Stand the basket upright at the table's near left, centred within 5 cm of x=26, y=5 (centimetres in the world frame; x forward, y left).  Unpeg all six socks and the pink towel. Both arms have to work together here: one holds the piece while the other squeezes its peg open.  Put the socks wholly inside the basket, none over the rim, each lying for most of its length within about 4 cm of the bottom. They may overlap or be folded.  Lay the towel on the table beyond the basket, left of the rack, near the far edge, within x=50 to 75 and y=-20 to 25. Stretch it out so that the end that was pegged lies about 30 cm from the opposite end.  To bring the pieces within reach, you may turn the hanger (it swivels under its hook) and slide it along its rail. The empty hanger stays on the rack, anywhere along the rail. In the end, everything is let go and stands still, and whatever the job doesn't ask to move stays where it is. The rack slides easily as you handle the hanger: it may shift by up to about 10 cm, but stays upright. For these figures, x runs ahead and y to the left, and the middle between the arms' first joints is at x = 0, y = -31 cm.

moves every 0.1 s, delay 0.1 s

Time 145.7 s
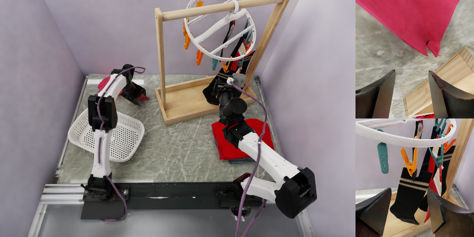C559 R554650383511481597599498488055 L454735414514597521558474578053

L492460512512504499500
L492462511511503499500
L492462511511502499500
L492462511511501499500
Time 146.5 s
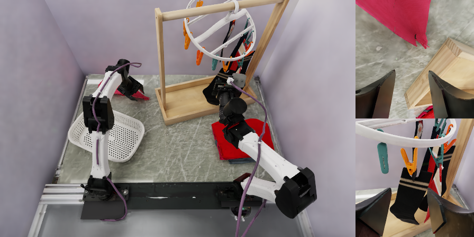C559 R554650383511481597599498488055 L451724416517594531562465571053

L502499503
L501503502
L501503502
L501505500
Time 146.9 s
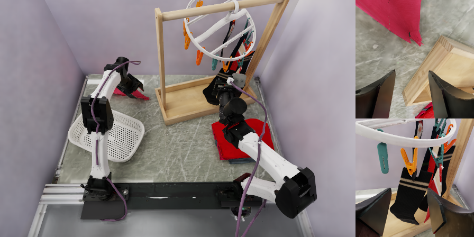C559 R554650383511481597599498488055 L451722417518593533562463570053

L500506500
L500506499
L501506499
L501506499
L501506499
L500506499
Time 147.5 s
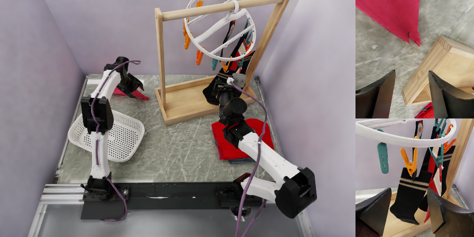C559 R554650383511481597599498488055 L451721418518592534562463569053

L500505499
L500503499
hold
hold
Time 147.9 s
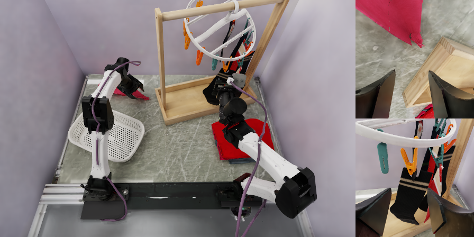C559 R554650383511481597599498488055 L451723418518593533562464570053

hold
L498494495503504504505
L497489491505508507505
L492476481511516516510
L486460473518523523507
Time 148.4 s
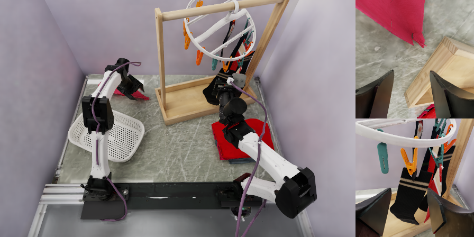C559 R554650383511481597599498488055 L451724416517593531564465568058

L484442471526529529512
L485432474531533531508
L486436477533534532513
L487446477532533532508
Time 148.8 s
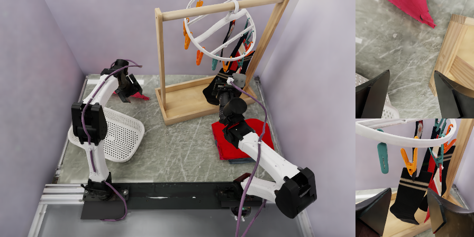C559 R554650383511481597599498488055 L448711404508589545586471543071

L494455476533530529511
L502456477535529525506
L515454478539527518505
L525449480543525512500
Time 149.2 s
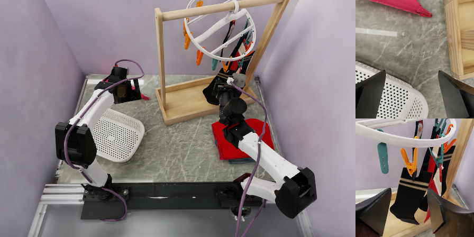C559 R554650383511481597599498488055 L448700392506576565599485508083

L538449480547523505500
L547449480549522499500
L554449480549521494500
L557447481549521490500
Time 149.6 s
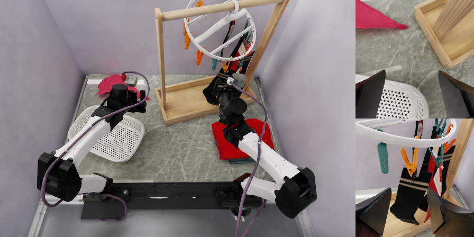C559 R554650383511481597599498488055 L457692382521553582598491481083

L561446488547520487500
L564447492544520486500
L570450502538521484500
L574454508534522484500
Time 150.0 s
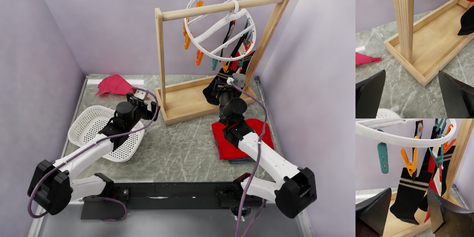C559 R554650383511481597599498488055 L478683376547514587588495454083

L578462516527523484500
L581461520524524484500
L585450523524526482500
L586446522523527481500
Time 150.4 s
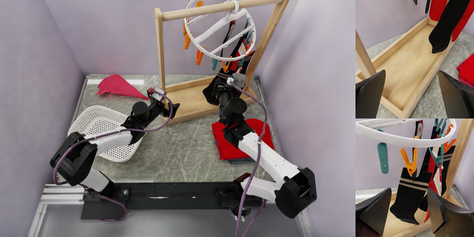C559 R554650383511481597599498488055 L502683383565496576576496435083

L581452517520526482500
L576460513517526483500
L558468505513521486500
L542473499510517489500
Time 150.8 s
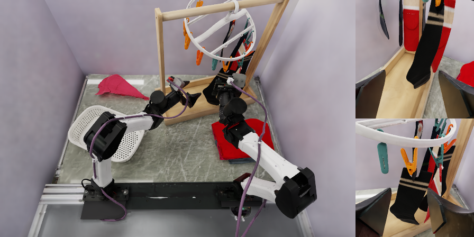C559 R554650383511481597599498488055 L527675394579476557558498419083

L521478492507511492500
L510478490505507493500
L504481490504504494500
L503484492503502495500
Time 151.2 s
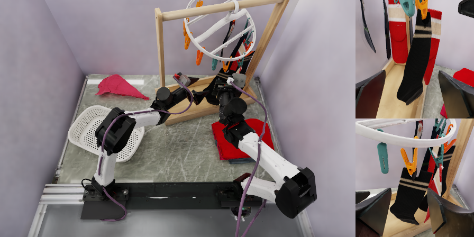C559 R554650383511481597599498488055 L535673395583471548550499413083

L503485493503502496500
L503485493503502496500
L502487494503501496500
L501489496503501497500
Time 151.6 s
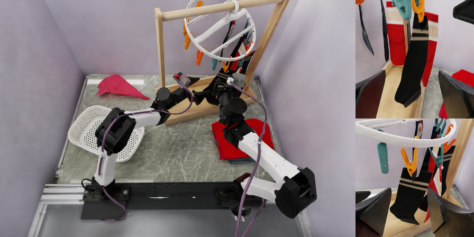C559 R554650383511481597599498488055 L535672394583469547549499413083

L499493498
L499496500
hold
hold
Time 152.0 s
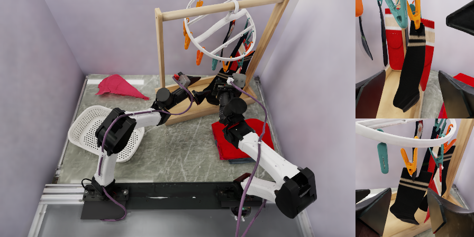C559 R554650383511481597599498488055 L536669392583466545548500412083

hold
R501499508500499500500 L506498503501501496500
R503499516499498500500 L513496505503502493500
R504498530497496500500 L528494509506505487500
R503494541497493501500 L541500513507507484500
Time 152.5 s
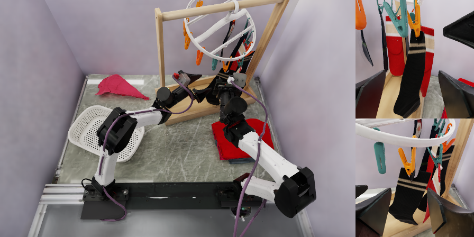C559 R556651385512481598599498487055 L537665394581460543547501412083

R498491541498492501500 L546504515505506487500
R494492537499493501500 L543505515502503492500
R490494531499493501500 L536502514499501496500
R491492529500494501500 L532497515
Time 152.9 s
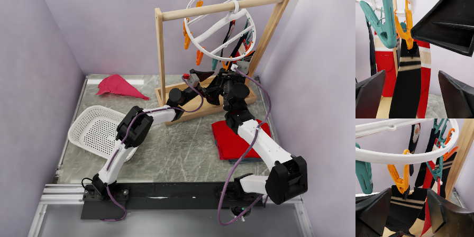C559 R559650397510484598599498489055 L552665397578446533540502409083

R494492522500496501500 L525505517496498501500
R497492517 L520519518493497504500
R496494509 L514527517491497506460
R496495506 L509527514492497505460
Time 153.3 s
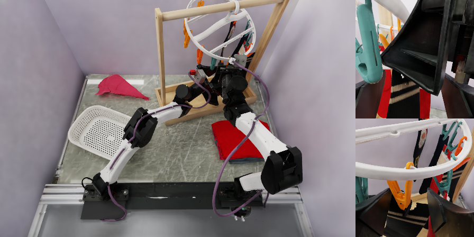C559 R557649403508484598600498492055 L558659399576442529539504408078

R498496504 L506524512493497504460
R498496503 L505521510494497504460
R498496503 L504521510494497504460
R498496503 L504520509495497503475
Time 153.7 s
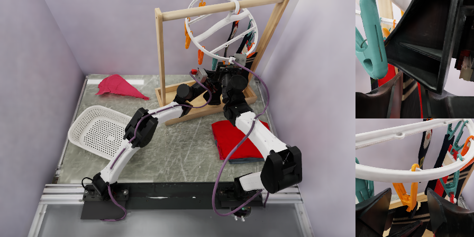C559 R557649404507484598600498492055 L559660400576443531539503408025

R498496503 L505518507496498503494
R499498502 L505517505497499503494
L505514503497500503494
L504511500498501503494
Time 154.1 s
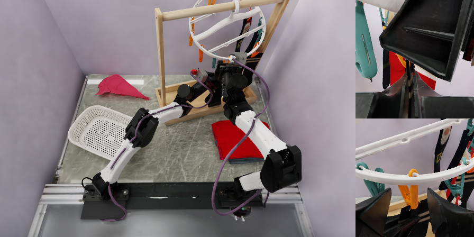C559 R557648404506484598600499493055 L559662402575445535542500409007

L504509499499501503494
L503508498499501503494
L503508498
L503508498
